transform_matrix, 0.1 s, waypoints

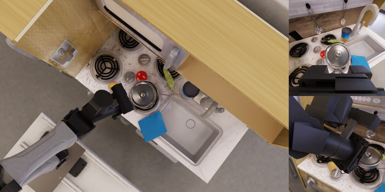R 307 -74 85, 68 -34 -64, -44 -90 0, 16. Camera 310 -155 951, 6 5 -100, 62 -79 0
matrix: 0.580 -0.441 0.685 0.307 -0.281 -0.897 -0.340 -0.074 0.765 0.005 -0.644 0.085; gripper: 0.016

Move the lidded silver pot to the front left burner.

matrix: 0.599 -0.373 0.708 0.306 -0.237 -0.928 -0.288 -0.056 0.765 0.005 -0.644 0.085; gripper: 0.000
